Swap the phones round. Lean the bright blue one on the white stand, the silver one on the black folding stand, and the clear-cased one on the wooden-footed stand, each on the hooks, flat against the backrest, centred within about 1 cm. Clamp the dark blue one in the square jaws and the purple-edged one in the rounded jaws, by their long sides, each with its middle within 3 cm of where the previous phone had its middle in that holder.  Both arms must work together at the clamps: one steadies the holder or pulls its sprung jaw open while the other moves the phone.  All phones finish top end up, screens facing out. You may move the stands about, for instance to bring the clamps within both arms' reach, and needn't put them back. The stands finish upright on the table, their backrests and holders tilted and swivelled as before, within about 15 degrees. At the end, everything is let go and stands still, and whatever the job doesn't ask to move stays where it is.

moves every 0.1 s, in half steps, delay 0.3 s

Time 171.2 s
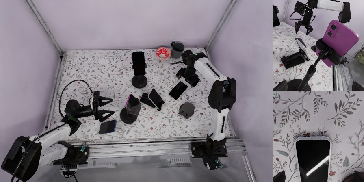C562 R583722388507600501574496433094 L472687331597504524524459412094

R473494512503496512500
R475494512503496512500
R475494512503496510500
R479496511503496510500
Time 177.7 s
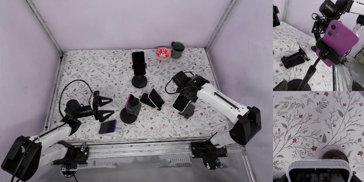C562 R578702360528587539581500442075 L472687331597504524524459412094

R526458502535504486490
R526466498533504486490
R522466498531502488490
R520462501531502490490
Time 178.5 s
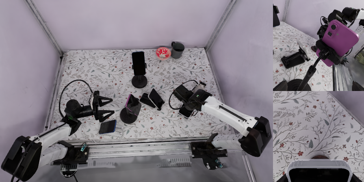C562 R585702351540575553582496443075 L472687331597504524524459412094

R514464507525502494490
R509462513522504496490
R505462514520502495490
R505466514520502495490
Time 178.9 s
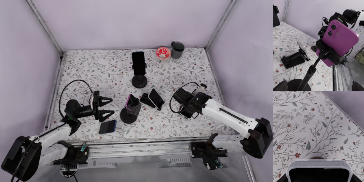C562 R587702350542571556582496443075 L472687331597504524524459412094

R503466512518502495490
R503468512518502497490
R503474510514502499490
R503480508510500499490
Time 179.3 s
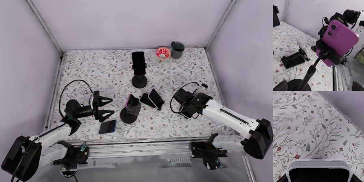C562 R587701350543569558582497443075 L472687331597504524524459412094

R500486506
R498492504
R498498504
R496498502
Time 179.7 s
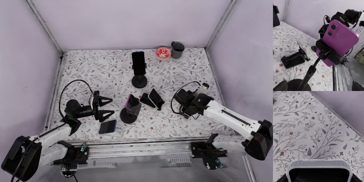C562 R588698351544565562581499442075 L472687331597504524524459412094

R496498502
R496500502
hold
hold
hold
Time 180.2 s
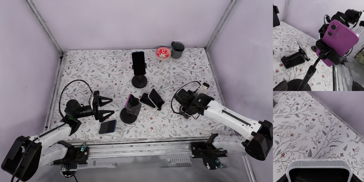C562 R588697351545564562581500442075 L472687331597504524524459412094

hold
R500508500
R500514500
R504532504500502500490
R510548505500504498490
R514562503498506496490
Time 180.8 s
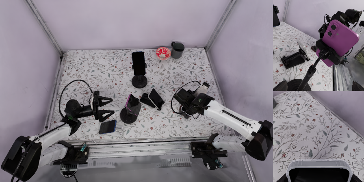C562 R588697352544564563582500442075 L472687331597504524524459412094

R518566499496506494490
R518558499498506494490
R516542499500506496490
R514536495500506496490
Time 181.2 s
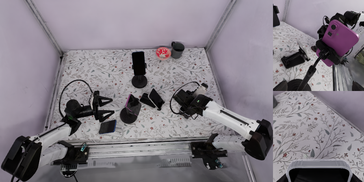C562 R587701353543564564582502442075 L472687331597504524524459412094

R514534495498506496490
R515536491498504496490
R517534489496504496490
R513532487496504496490
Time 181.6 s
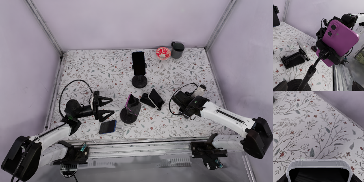C562 R587705353544564563581502442075 L472687331597504524524459412094

R511532487496504498490
R511530487496504496490
R513532485496504496490
R511530485496504496490
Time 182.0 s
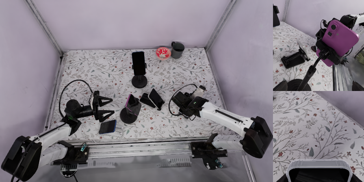C562 R587707353544564563581502442075 L472687331597504524524459412094

R513528487496504496490
R513524487496504496490
R513522487496504496490
R515522487496504496490
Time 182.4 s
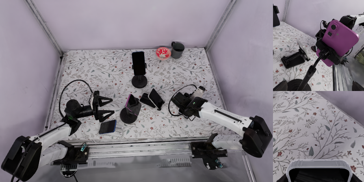C562 R587708353544564563581502441075 L472687331597504524524459412094

R515522487496504496490
R513520489496502496490
R509512493
R504504498
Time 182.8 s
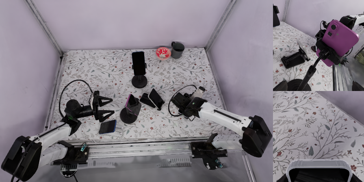C562 R587709352544564563581502441075 L472687331597504524524459412094

R504504498
R504504498
R504504498
R502504498498500500520
R502504498498500500520
R502504498498500500519
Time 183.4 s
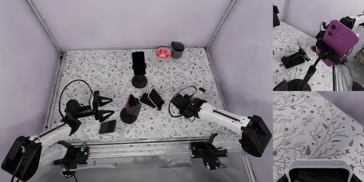C562 R588710351546564562580501440075 L472687331597504524524459412094

hold
hold
hold
hold
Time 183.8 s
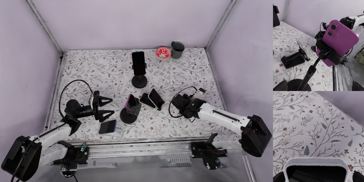C562 R589711351546564562580500440094 L472687331597504524524459412094

R494494496
R491490491
R483478481
R474466470
R463440457
R460424447
R466416439496504498500
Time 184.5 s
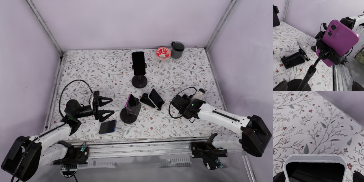C562 R588711350546564562580500441094 L472687331597504524524459412094

R478414436494506494500
R496430446495508492500
R507446454493508491500
R516470467493508491500
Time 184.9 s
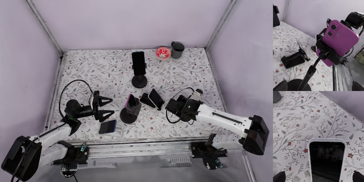C562 R579701345541564565582504443094 L472687331597504524524459412094

R516482477492506493500
R511492483492504495500
R505494488494504498500
R501494490494502500500
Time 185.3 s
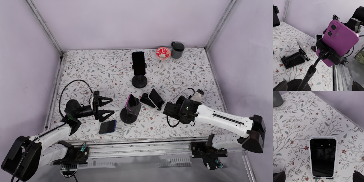C562 R577692339544563564581503442094 L472687331597504524524459412094

R501496490494502500500
R499496490
R501500492
R500502496
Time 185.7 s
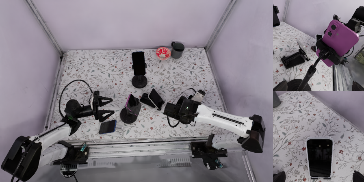C562 R578692339546563563580502440094 L472687331597504524524459412094

hold
hold
hold
hold
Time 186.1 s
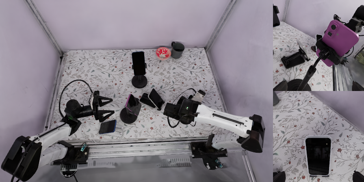C562 R578691338546564561580500440094 L472687331597504524524459412094

hold
hold
hold
hold
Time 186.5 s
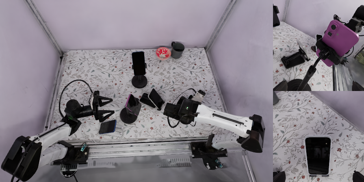C562 R578691337546565561580500440094 L472687331597504524524459412094

hold
hold
hold
hold
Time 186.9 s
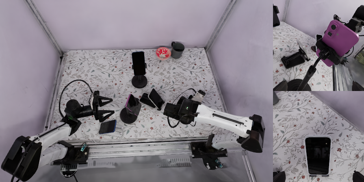C562 R578691337546565561580500440094 L472687331597504524524459412094

hold
hold
hold
hold
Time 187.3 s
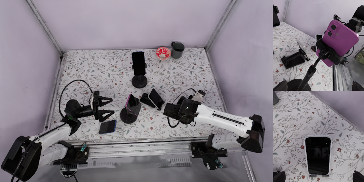C562 R578691337546565561580500440094 L472687331597504524524459412094

done
